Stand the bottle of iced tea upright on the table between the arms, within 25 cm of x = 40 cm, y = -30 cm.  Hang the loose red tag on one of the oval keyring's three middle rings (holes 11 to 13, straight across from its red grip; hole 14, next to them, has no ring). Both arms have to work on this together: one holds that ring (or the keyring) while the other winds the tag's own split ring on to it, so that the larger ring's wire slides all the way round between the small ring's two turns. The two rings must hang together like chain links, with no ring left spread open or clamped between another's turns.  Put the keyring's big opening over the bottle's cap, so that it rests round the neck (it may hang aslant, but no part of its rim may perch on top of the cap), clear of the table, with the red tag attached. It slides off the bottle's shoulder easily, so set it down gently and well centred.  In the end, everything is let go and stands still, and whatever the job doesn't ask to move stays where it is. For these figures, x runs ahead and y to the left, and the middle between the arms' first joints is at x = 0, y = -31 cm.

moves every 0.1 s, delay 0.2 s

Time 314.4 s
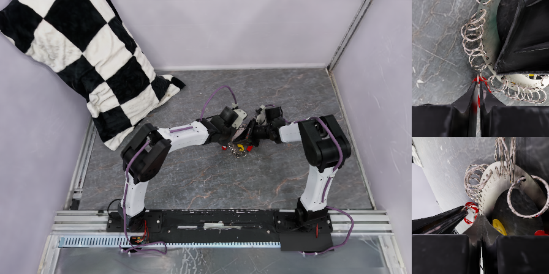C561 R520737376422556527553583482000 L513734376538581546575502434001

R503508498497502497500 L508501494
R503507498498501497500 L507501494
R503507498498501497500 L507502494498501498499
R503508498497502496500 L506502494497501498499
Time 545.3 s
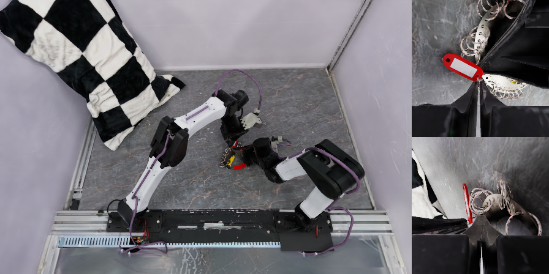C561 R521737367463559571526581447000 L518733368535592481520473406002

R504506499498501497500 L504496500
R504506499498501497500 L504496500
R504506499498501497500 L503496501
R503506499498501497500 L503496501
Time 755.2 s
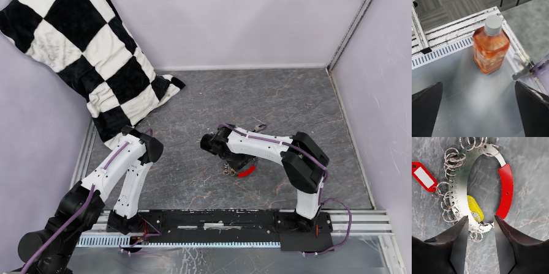C561 R524726346545585529554500416032 L398674232461535415409500541086

hold
hold
hold
R501502496499499501500 L499501499501503500500
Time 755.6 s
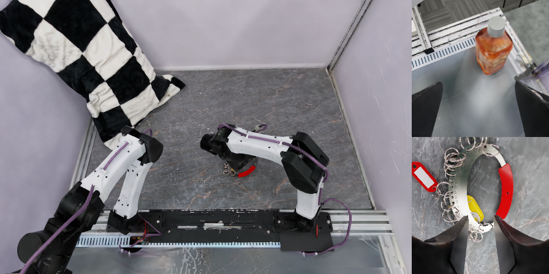C561 R524726346545585529554500416032 L398674231463535414408500540086

R502505493 L498502497502505499500
R504509486498498503500 L495506493503510497500
R502510483498497506500 L490509490504517494500
R499511482498496509500 L486510488505523493500
R494511484499496510500 L484508487504527493500
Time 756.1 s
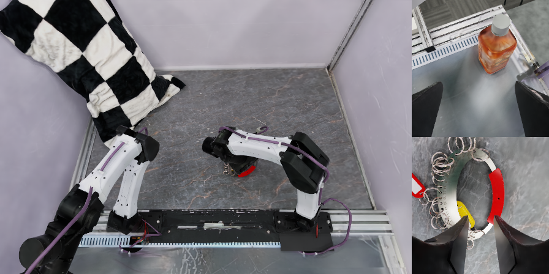C561 R528729343548584527554496416032 L399676229463538415409500540086

R490514490500497510500 L481504489503530493500
R487517495500498508500 L480503491503532493500
R486516499500499507500 L479503492503533494500
R486514501501499507500 L481506494504532493500
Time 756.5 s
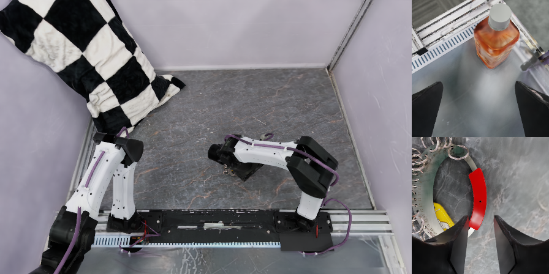C561 R530733338544586526557496418032 L398682223452548427417503556086

R488513500500499505500 L483508496505532493500
R491512499500499504500 L483509497506532493500
R491509499499499503500 L485510498507531494500
R492507498499499503500 L486511499508531494500
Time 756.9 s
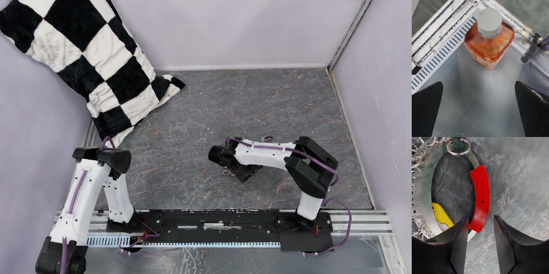C561 R529736339541587527557499418032 L394685216440556443434506575086

R492506498 L487511502508529494500
R493506498 L488510504508527495500
R493505498 L489508508508523497500
R494505498 L490506511508520499500
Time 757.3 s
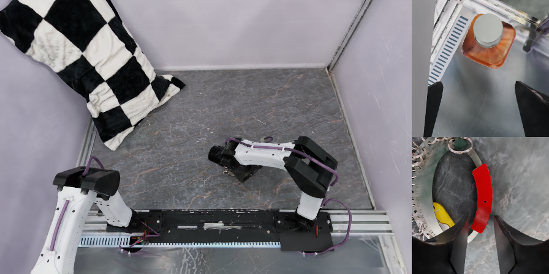C561 R529737339540587527557500418032 L392689210434564462455507589086

R496503498 L490503513508518500500
R497502499 L490502513507516500500
R497502499 L489501512508516500500
R497502499 L490500514507512502500
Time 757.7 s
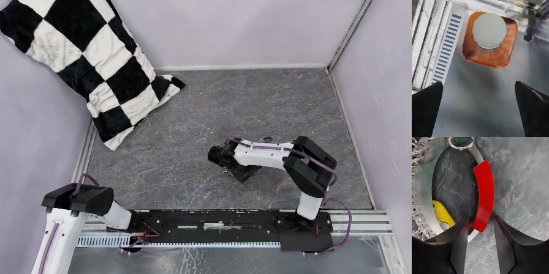C561 R528738339539588527557500418032 L391692207433569474469506595086

R497502499 L490500514508512502500
R497502499 L490501516508511502500
R497502499 L489498515508510503500
R498502499 L490498516507508504500
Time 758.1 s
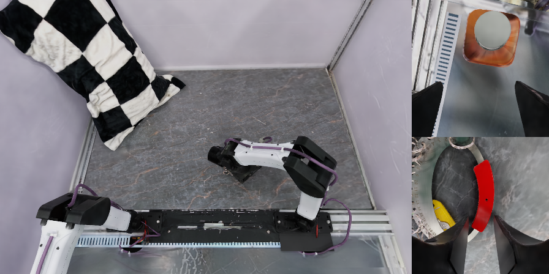C561 R528738339539588527558499418032 L391694205434572480477505597086

R498502499 L490496518507506504500
R499502499 L490495518506505505500
R499502499 L490494517506505505500
L491494517506505505500
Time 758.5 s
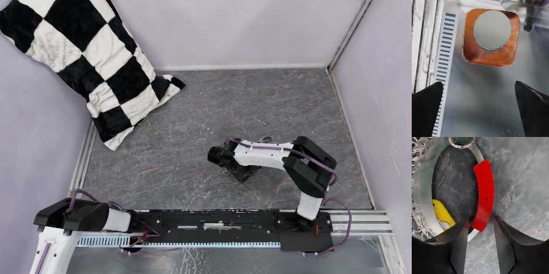C561 R528738338539588527558499418032 L391695205434573483480505598086

L492494515506504504500
L494496512505503503500
L497499508504501502500
L499502505503500501500
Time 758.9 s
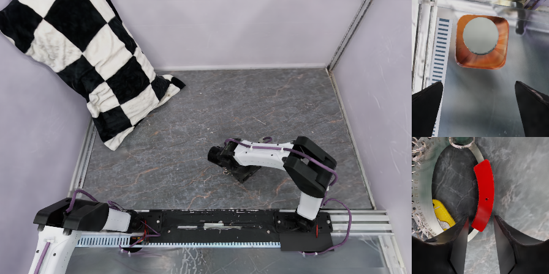C561 R528738338539588527558499418032 L389693207431572487484502599086

L500502502
L501503500
L501503499
L501503499
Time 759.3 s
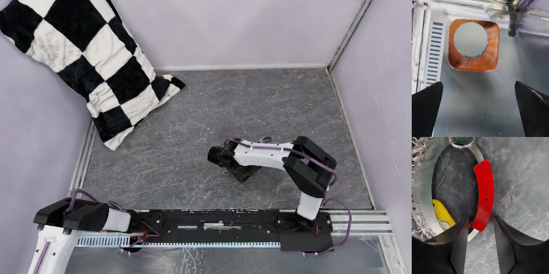C561 R528738338539588527558499418032 L388693209430571490485499599086

L501503499
L501502499
L501502499
L501502499
L501502499
L501502499
R500501499500500500468 L498504499500501499500
R500501499500500500468 L495507497500502499500
R500501500500501500480 L488513495500505499500
R500501501500501500480 L483517494499507500500
R500501501500501500481 L478520494498506500500
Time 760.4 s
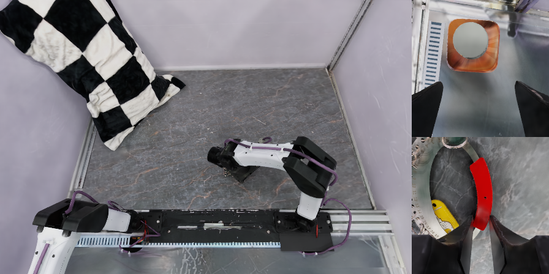C561 R527738338539588527558499419021 L387694209430571492485497599086

L478519494497504500500
L483513494496502500500
L485510494497501500500
L487511496
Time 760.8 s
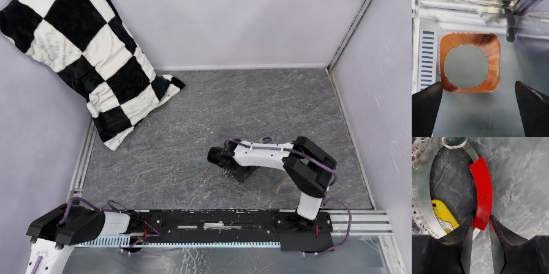C561 R527738338539588527558499419021 L382700208430571496491497600086

L488512497
L490512498
L492509498
L493508498
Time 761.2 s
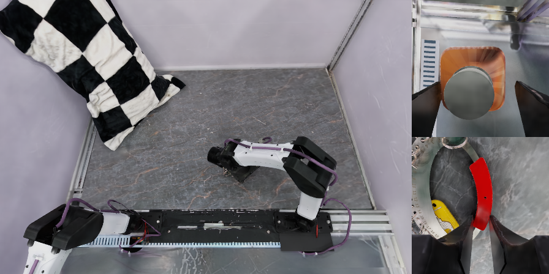C561 R527738338539588527558499419021 L377703207429570496493498600086

L493508498
L493509498
L495508498
L497506498
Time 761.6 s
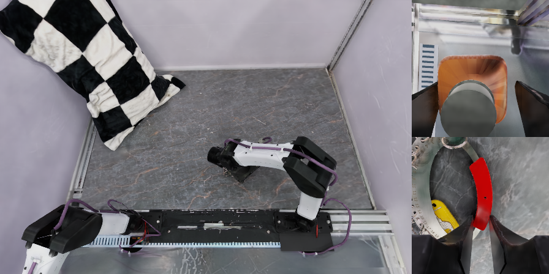C561 R527738338539588527558499419021 L375705207429570496493498600087

L499503498
L500502499
L501502499
L501502499
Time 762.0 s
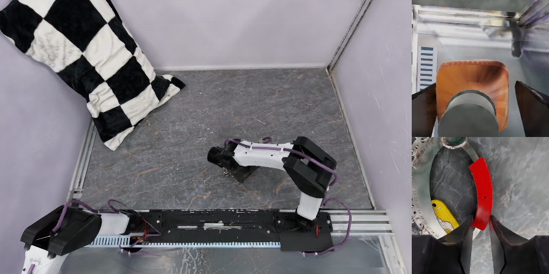C561 R527738338539588527558499419021 L374707207429570496492498600087

hold
hold
hold
hold
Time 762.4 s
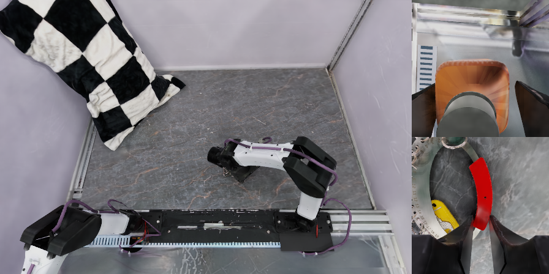C561 R527738338539588527558499419020 L374707207430571496492498600087

hold
hold
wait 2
R500501501500499500490 L500499498499500500460
R500501501500496500490 L501499496500500500460
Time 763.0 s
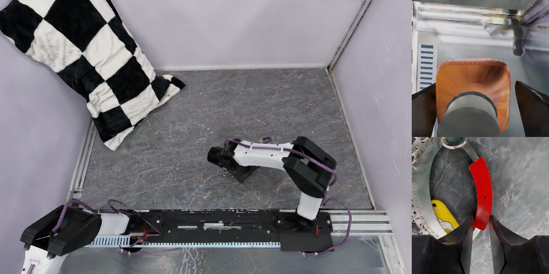C561 R527738338539588527558499419020 L374708207430571495492498600087

R500501501500492500490 L501499498501500501460
R500501501500487500490 L501499499501500501460
R499501501500483501490 L500499499501500501460
R499501501500481501490 L500499499501500501460
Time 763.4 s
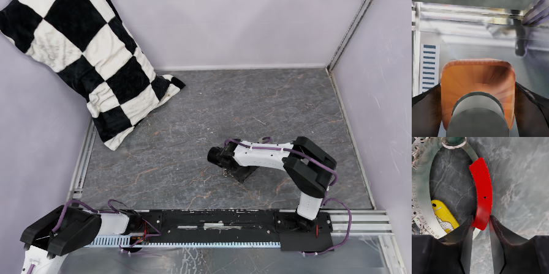C561 R527738338539588528560499420020 L374707206430571494491499600075

R499500501501481500490
R499500501501481500490
R499500501501481500490
R500500501500482500490
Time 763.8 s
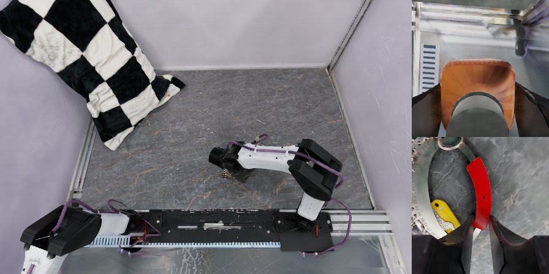C561 R527738338533588534573500431020 L374707206430571494491499600074

R500500501500484500490
R501500501500487500490
R501500501500491500490
R502500501500495500490
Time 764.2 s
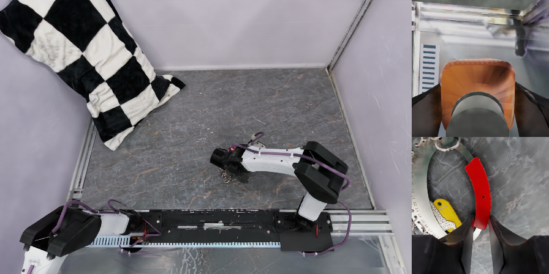C561 R526738338527588539583500444019 L374708206430571495491499600074

R502500501
R502500501
R502500501
R502500501
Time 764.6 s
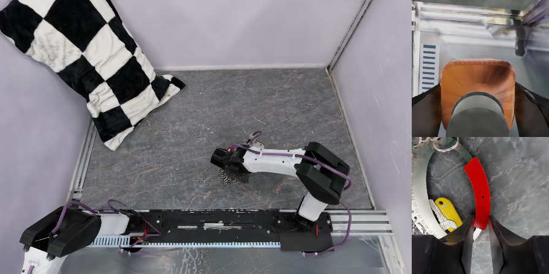C561 R526738338525588540586499448019 L374708206430571495491498600074

R503500501
R503500501
R503500501
R502500501
R502500501
R502500501
R503500501
R502500501501500500514
R503500501501500500509
R503500501501500500508
R506501499
R506501499
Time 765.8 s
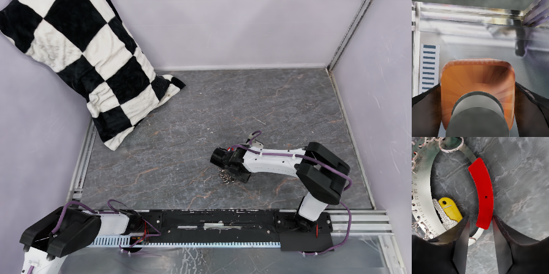C561 R525738339523588541586501449029 L374708206430571495491498600074

R506500499
R506501499500502499500
R506501498500504499500
R506502497499508499500
R506502497499512499500
R505502496499516498500
R504503496499517498500
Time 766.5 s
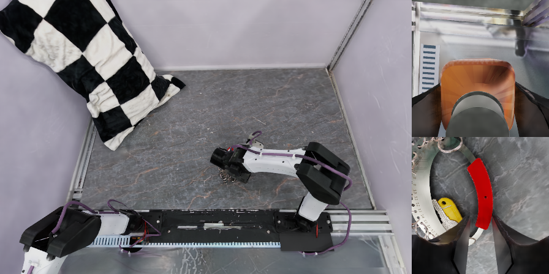C561 R525738339524588541585501447028 L374708206430571495491498600074

R504503496499516498500
R504503495499513500500
R503503495498510500500
R502503495498507500500
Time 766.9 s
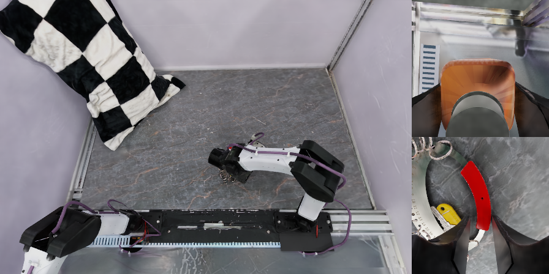C561 R526738339530587538578500437028 L374708206430571495491498600074

R502503495497505500500
R502503495497504500500
R501503495497503500500
R501503495497503500500
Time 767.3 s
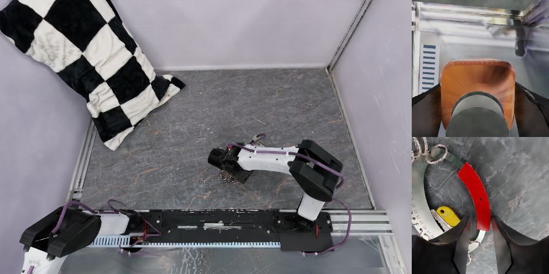C561 R526738339532587537575501434028 L374708206430571495491498600074

R501503495497503500500
R501503495497502500500
R500503495497502500500
R500503495498502500500
R500503495497502500500
R500503495497502500500
R501503495497502500500
R500503495497502501472 L499498501
R501502495497502501472 L500496501
R499502497498502501484 L500492501
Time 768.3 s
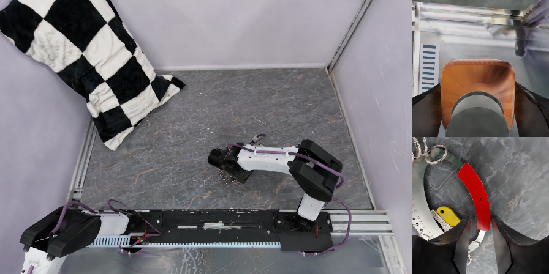C561 R526738339533587537575500434022 L374708206430571495491498600074

R499502498499502501484 L500488501
R499502498499502501484 L501483501
R499502498499502501490 L501477500
R499502498499502501490 L501472497497500500490
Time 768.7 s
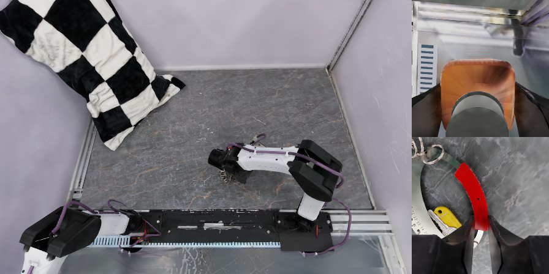C561 R527738338533587536575499434017 L374707207430572497492497600074

R499502498498502501490 L500467494495500501490
R499502498498502501490 L499466490492500502490
R499502498499502501490 L499467490491500502490
R499500498499502501490 L499472490492500502490
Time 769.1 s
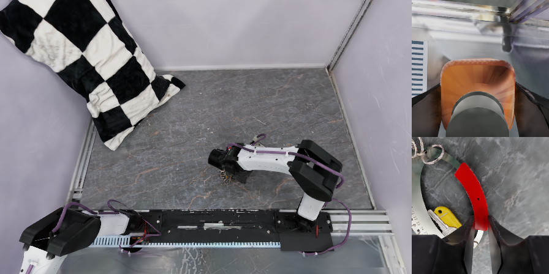C561 R527738338533587536575499434017 L375704210432573501492491599074

R499499498499502501490 L499474491492500502490
R499495498499502501490 L499476490491500502490
R499491498499502501490 L499479489491500502490
R498487498499502502490 L499480489491500502490
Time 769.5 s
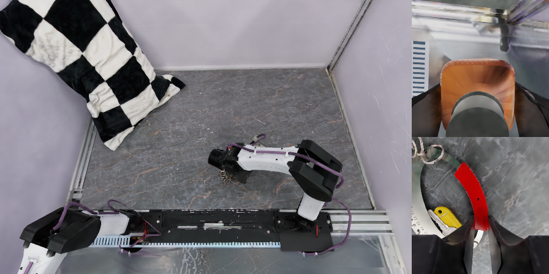C561 R527738338533587536575499434017 L375701210432573501492491599074

R497484499499502502490 L498480488491500503490
R498482499 L498479487490500503490
R499479500 L498479487490500503490
R501477501 L498481487490500503490
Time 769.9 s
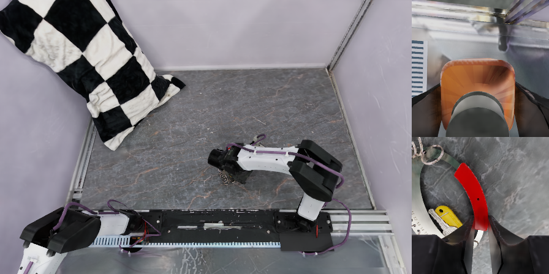C561 R526737337532588535574499433017 L375701210432573502492490599074

R502476502 L499485490492500502490
R503475504 L499489494494500502490
R503475506504501500490 L499491496495500501490
R502476507504501500490 L499492497496500501490
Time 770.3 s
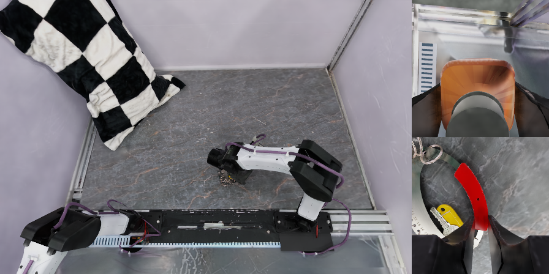C561 R525737336532589532574497433017 L375699208431572499492494600074

R502477508505501501490 L499492498496500501490
R502477509505501501490 L499493499497500501490
R502478509505501501490 L500496499
R502478509505501501490
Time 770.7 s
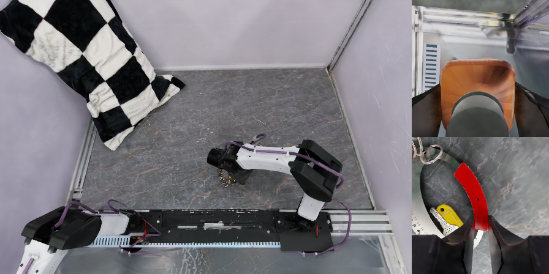C561 R526736335532590530574496433017 L375697207430572497492497600074

R502480509505501501490
R503485507505501500490 L500502499
R505493506504501498490 L500502499
R505499504502501497490 L500502499
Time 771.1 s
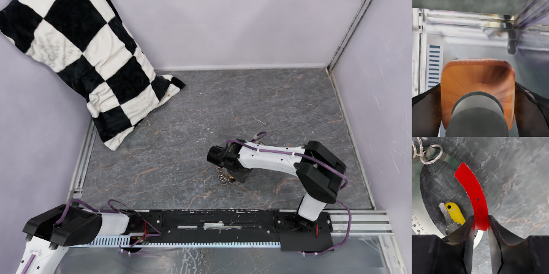C561 R525732336530590532574499433017 L375696207430571496492498600074

R503501504 L500502499
R500502503 L500502499
R499502502 L500502499
R499503501 L500502499
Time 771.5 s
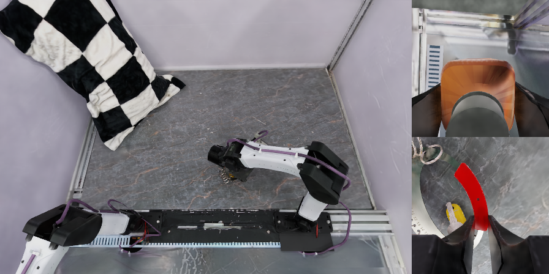C561 R526730337532589534574499433017 L375696207430571496492498600074

R499503500 L500502500
R500503500 L499502500
R500503500 L499502500
L499502500
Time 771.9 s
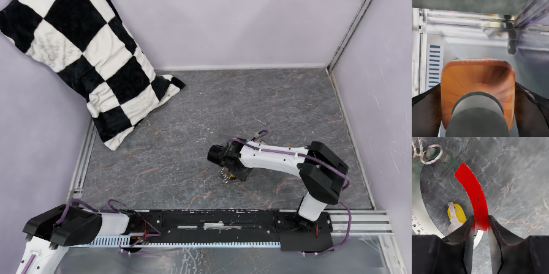C561 R526730337532588534574500432017 L375696207430571495492498600074

L499502500
L500502500
L500502500
L500502500
R499498500 L500501507501498500490
R499495500 L499500514501496500490
R499489500 L499498528501492500490
R500484499 L501495543501489499490
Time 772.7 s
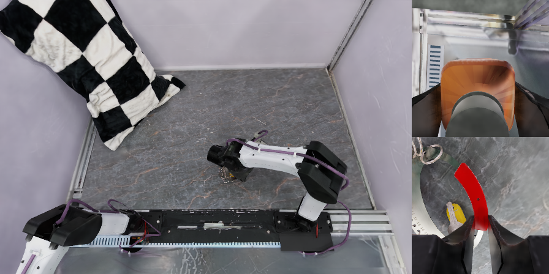C561 R526730337532588534574499432017 L375696207430571495492499600074

R502485498 L502491543501489499490
R503482497 L501488543500487499490
R504479496 L502491538499485499490
R504475497 L504499539500483497490
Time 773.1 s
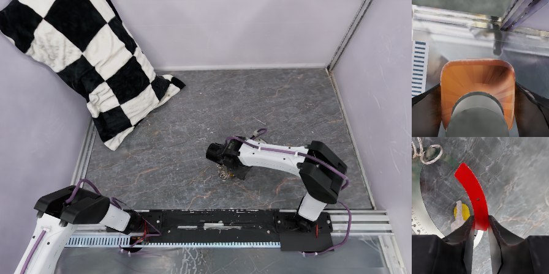C561 R525728338532588534574500432017 L375694218429570491485497599074

R504478496 L505502531501485496490
R505477496500499501490 L506502530501485497490
R506476496 L508502528500484497490
R505473496501498501490 L510504534499483496490
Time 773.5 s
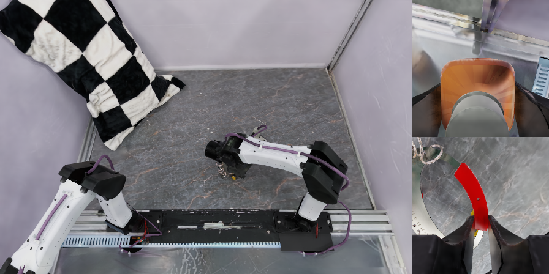C561 R524723338533588534574499432017 L374690232430570486477497597074

R505476497 L509504528499485496490
R506478497500496500490 L511503527499485497490
R507479496500494500490 L515506525500484496490
R507478497500493500490 L519510529500483495490
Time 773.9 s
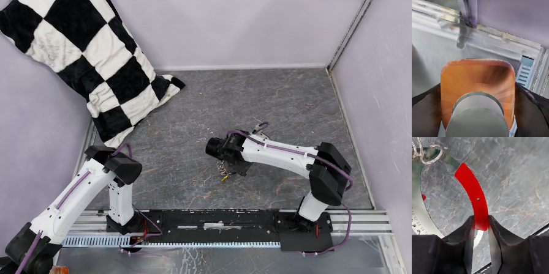C561 R524718338531588535574500432017 L375688244431569480470498595074

R506480497501494500490 L517511523500485495490
R506481498501492500490 L518510524500485495490
R507482499501491499490 L519511521500485495490
R508482499501489499490 L520511524499485495490
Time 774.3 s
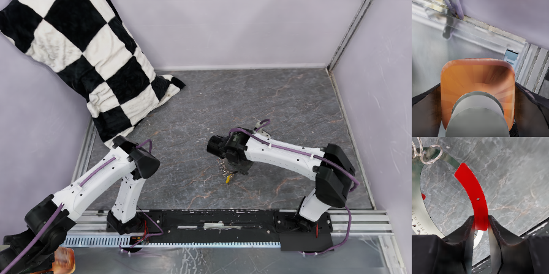C561 R525714338530588536576500435017 L378687257432569476464497593074

R508480500502486500490 L518510529499489495490
R509479501503484501490 L516510529499491495490
R508482501503486501490 L511510514498491495490
R508485501503485500490 L504511509497495495490
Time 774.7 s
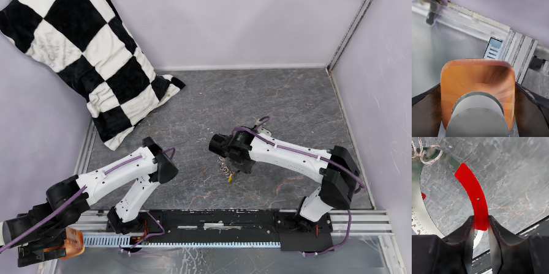C561 R526711338527588538582500442017 L382686271432570477464496593074

R508488501502484499490 L497510507495500496490
R509488500502482499490 L490508511494507497490
R510487501503481499490 L486507518494512499490
R510487501503480500490 L486506518494513500490
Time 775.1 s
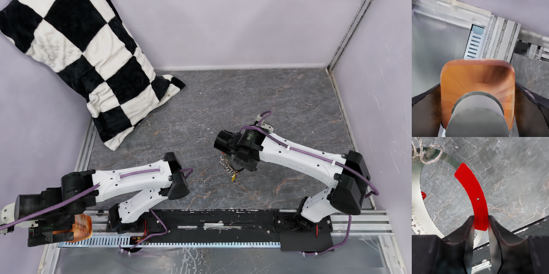C561 R528706338521588543588502453017 L384687282432572485474495597074

R509487501503480500490 L487506520494514500490
R508488501503479499490 L489506521494515501490
R506489501502479500490 L489506522494515501490
R504489500502479500490 L491506523494516502490
